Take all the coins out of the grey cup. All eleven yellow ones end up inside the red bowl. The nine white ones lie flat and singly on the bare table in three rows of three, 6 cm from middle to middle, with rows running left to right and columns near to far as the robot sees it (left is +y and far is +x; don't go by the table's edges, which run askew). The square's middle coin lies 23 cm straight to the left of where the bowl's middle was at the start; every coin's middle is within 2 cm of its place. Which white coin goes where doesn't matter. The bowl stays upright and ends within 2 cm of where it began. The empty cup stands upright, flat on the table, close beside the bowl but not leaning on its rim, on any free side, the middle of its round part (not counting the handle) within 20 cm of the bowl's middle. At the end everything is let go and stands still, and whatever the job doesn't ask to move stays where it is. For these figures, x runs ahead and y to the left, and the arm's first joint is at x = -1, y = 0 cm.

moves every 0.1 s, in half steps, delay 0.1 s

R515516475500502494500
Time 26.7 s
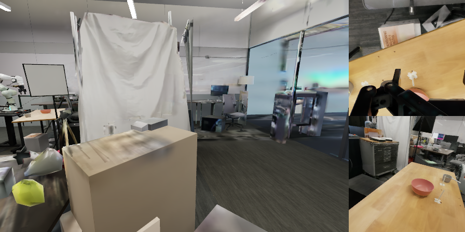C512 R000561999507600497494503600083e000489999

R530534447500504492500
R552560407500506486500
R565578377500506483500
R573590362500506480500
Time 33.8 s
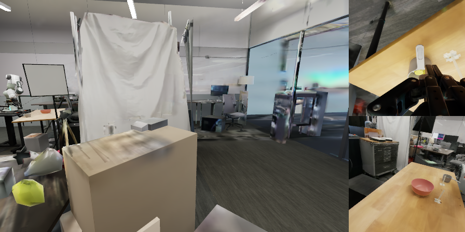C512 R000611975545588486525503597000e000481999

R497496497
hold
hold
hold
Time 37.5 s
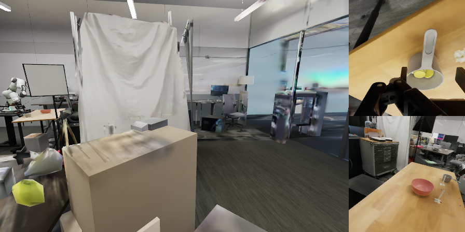C512 R000625969543590492514503599067e000499999

R503528500506498503500
R500526497
R499518496
R500510497
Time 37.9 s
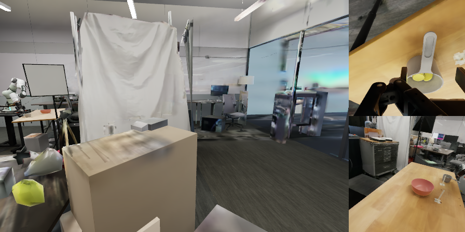C512 R000628969542591494514501599067e000500999

hold
R501496501
R500496503
R497496503
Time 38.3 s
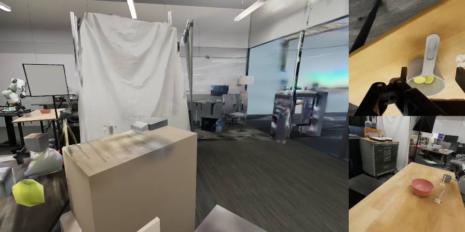C512 R000629969542591494513501599067e000501999

R497496503
R497496503
R497496503
R497496503
R497496503
R497496503
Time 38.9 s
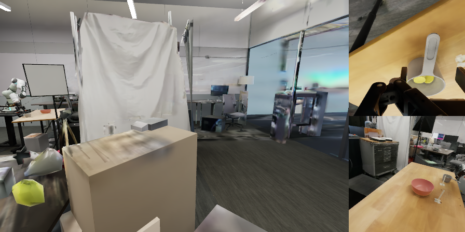C512 R000629969541591494513501599067e000501999

R496520504
R496544504
R494564506501500499490
R496580501499500499490
R497566494497498497481
R503546489496498498489
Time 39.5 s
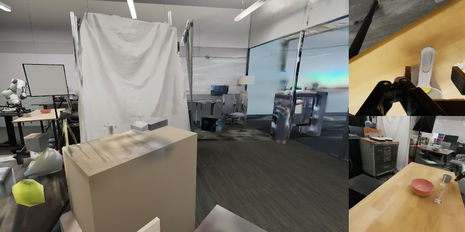C512 R000636971541591496514498599056e000503999

R509526483494498497490
R513512485494498497500
R512510486496498496500
R509510489496498496500
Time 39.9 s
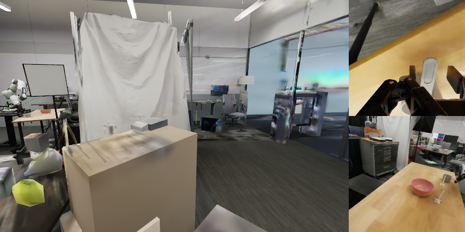C512 R000639971540591496513498599046e000506999

R506512489
R503510492
R502508496
hold
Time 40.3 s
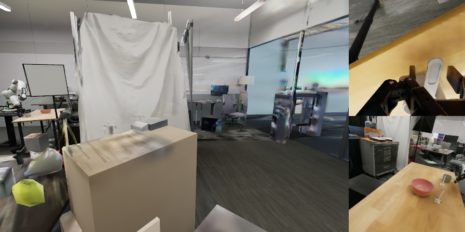C512 R000640969542591495513499599046e000507999

R501498501500500500490
R501496501500500500490
R499496501500500500481
R499496501500502500489
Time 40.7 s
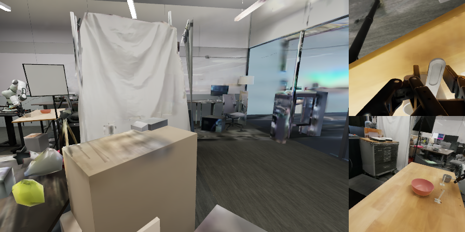C512 R000640969542591495512500599035e000508999

R499498501500502500466
R499496501500502500475
R499498501500502500477
R497498503500502500481
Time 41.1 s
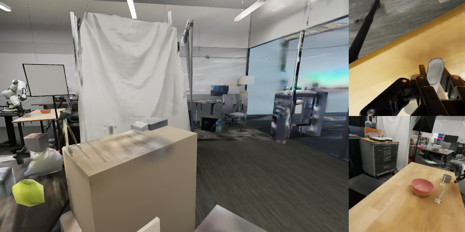C512 R000640969542591495512500599020e000508999

R497498503500502500481
R497496503500502500481
R500470503
R500442503
R508402509
R512372513
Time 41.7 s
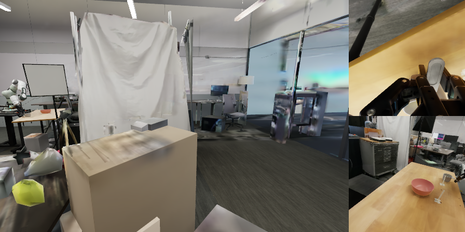C512 R000638968542590494513501599020e000506999

R518354519
R519350526
R512368527e428422514
R505388528507498502490e433434508
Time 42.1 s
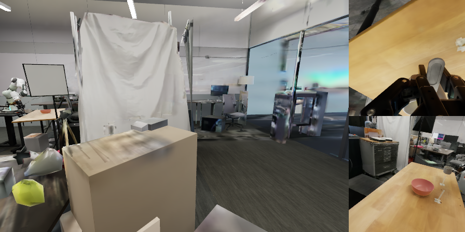C512 R000618968543590492513503599020e000498999

R495430524507498504490
R487462518507500504490
R484486515507500504490
R484498515506500506490
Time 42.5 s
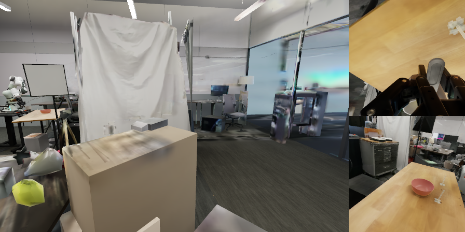C512 R000607970544590492513502599020e000491999

R487498512506498506490
R490496512504498504490
R493494510
R494494506
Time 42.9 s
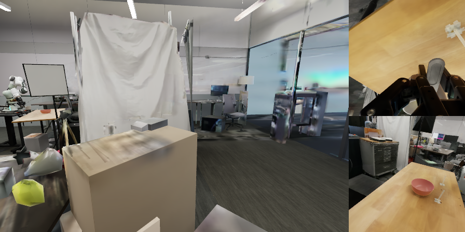C512 R000607971542590494513501599020e000491999

R496494504
R499496501
hold
hold
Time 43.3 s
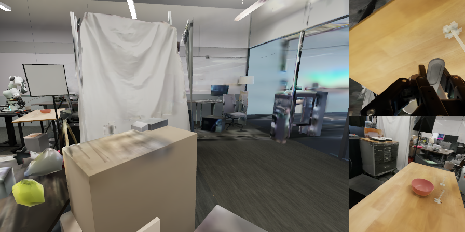C512 R000606971542591495512500599020e000490999

hold
hold
R512518524499522501490
R523532550499544501490
R545544582497554500490
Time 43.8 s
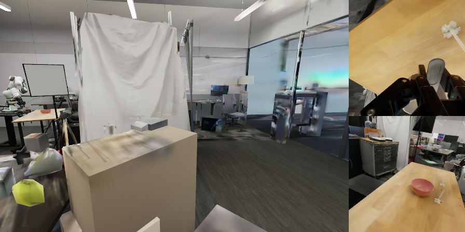C512 R000607973542591494517498598020e000490999

R561552602494556500490
R578548611492544497490
R589544608490532496490
R596538604489522494490
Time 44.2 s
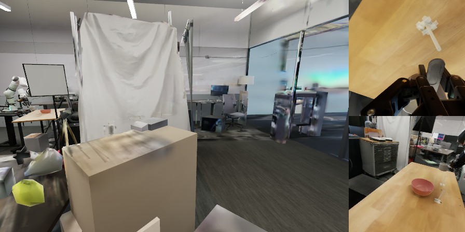C512 R000611991539591486539498592020e000492999

R602532599490518493490e542560573
R599522602492516494490e533560576
R594516607493516498490
R561492613498516510490
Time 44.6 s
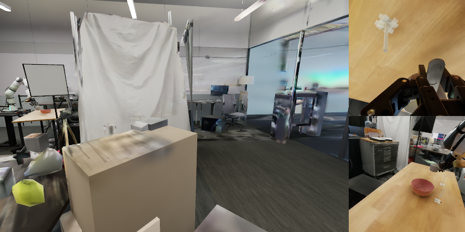C512 R000614999540590482546497589020e000497999

R531470620504516518490
R491444616511516529490
R465424611515516533490
R448414608519516534490e436456522
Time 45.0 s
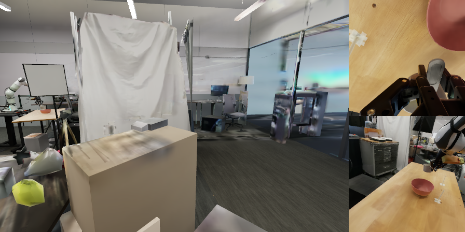C512 R000609999529594484552498585020e000498999

R439408610523516536490e436446500
R435410620529518536490
R436408627533520535490
R441428639539534532490
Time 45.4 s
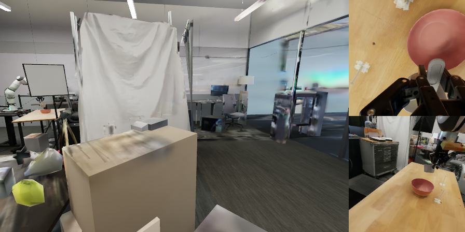C512 R000597999508599494560500580020e000492999

R445448649543546531490
R455482645545558529490e488478470
R467506642548566524490e494484473
R480530638549572520490
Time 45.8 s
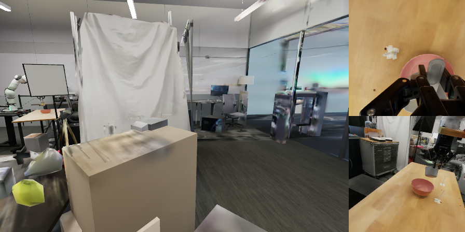C512 R000590999492599515578497563020e000487999

R484542631549576517490
R486550624548580515490
R486554621548582515490
R486554607553578513490
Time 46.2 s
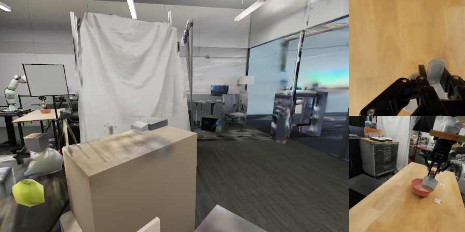C512 R000597999492591540596496528020e000487999

R481556596558574511490e498486466
R472554552569556506490e525494448
R464548509581540501490
R464538471586524492490
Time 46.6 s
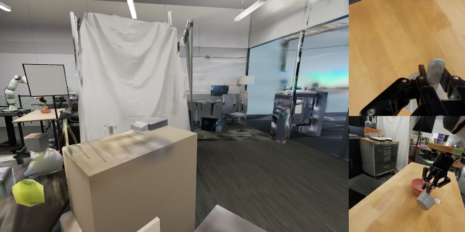C512 R000608999501576565600502496020e000487999

R472530450585516485490
R495522455557512484490
R513524473529508487490
R524520499510504490490
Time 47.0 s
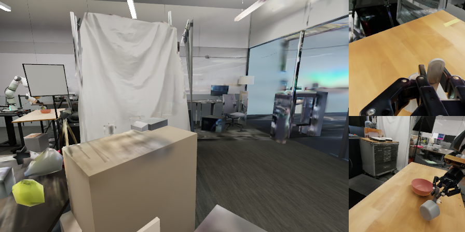C512 R000611999509545589599504488020e000491999

R526514516503500492490
R528512515502502493490
R530512505500502492490
R523516498500502494490
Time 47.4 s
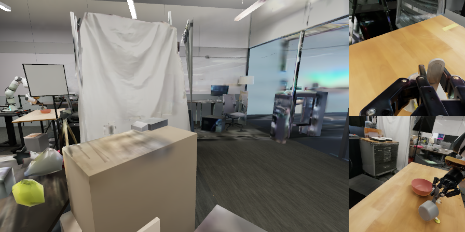C512 R000611999510542590599502488020e000492999

R514516495
R507512493
R503504494
R502498496
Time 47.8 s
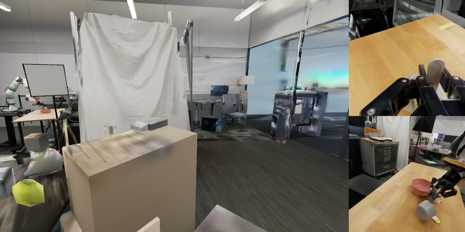C512 R000614999511543590599500488020e000494999

R500494497
R500494500
R499494501
R497496503
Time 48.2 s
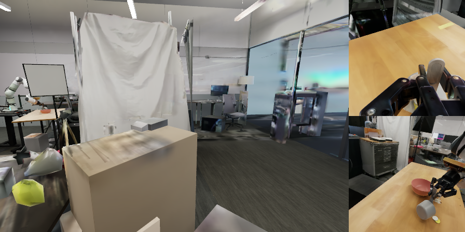C512 R000614999511542590599500488020e000495999

R497496503
R499496501
R499496501
R499496501
R499496501
R500494552506502500490
R500494605511502497490
R492496585510502499490
R478504540506500500490
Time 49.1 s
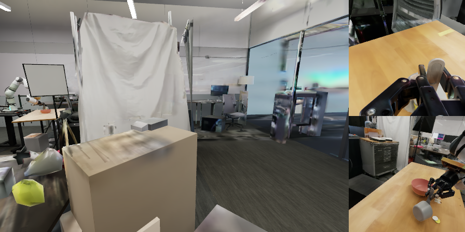C512 R000612999511538592599500488020e000495999

R488506600503502500490
R504504684504504499490
R484504640509502497490e478488521
R453510555511500500490e493492493
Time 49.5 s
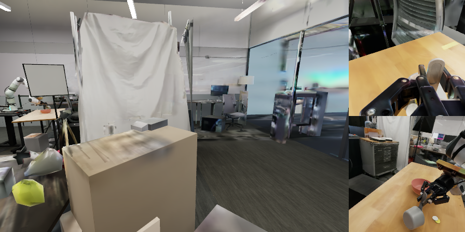C512 R000612999512533594599499488020e000495999

R433508558511502500490
R428502596513508499490
R398494523507506499490
R367496427497502500490
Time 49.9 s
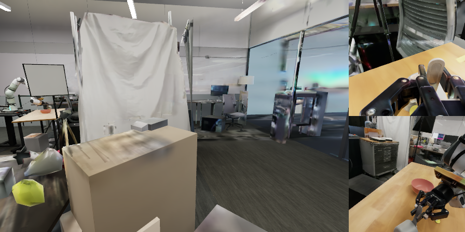C512 R000613999511526596599500489020e000493999

R397498421490504501490e451442439
R434488463487506501490e449446452
R456484401493504501490
R456490318493498501490
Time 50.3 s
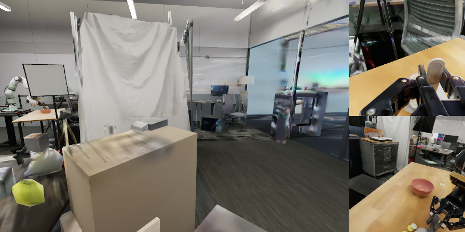C512 R000614999513528595599500486020e000488999

R476498344
R497496412503502500490
R489500384501498501490e524510450
R471508321497492503490e540524432
